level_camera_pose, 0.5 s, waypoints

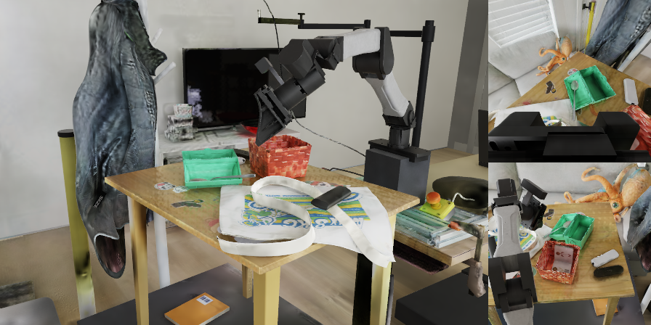R 41 242 1000, -78 63 4, 12 7 99, 33. Camera 367, 0 28 96, 100 0 0
R510560500422563504512507599033

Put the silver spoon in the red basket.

R504577503423562515519500598032
